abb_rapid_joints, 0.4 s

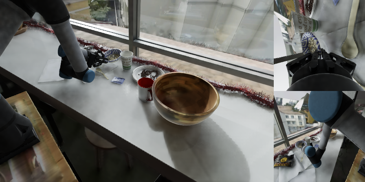R joints -159 -33 113 -226 -114 105, 608 272 48, 85 -10 -51, -51 7 -86, 11. Camera 137 -539 587, 52 53 -67, 73 -68 2
MoveAbsJ [-158.9,-33.0,113.4,-226.5,-113.9,105.4], vmax, fine, tool0;
g_MoveTo 11.3;

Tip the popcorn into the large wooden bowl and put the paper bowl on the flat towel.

MoveAbsJ [-155.9,-38.7,115.8,-231.3,-118.5,103.1], vmax, fine, tool0;
g_MoveTo 11.5;
